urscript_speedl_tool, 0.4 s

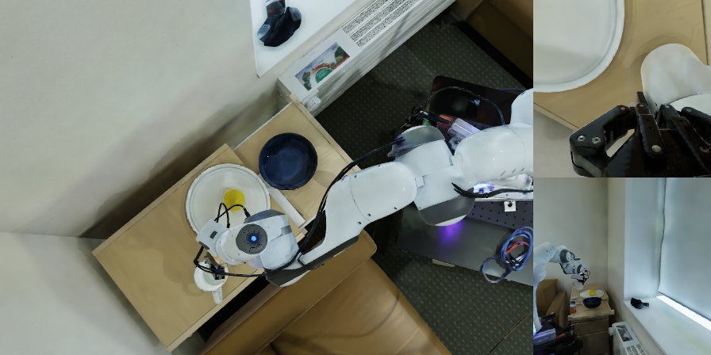R -166 1301 -54, -39 90 -16, 15 -11 -98, 8. Camera 1442, 0 99 14, 100 0 0

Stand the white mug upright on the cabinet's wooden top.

speedl(in_tool([-0.001, -0.002, -0.002, 0.00, -0.01, 0.00]), a=5)
rq_move(255)
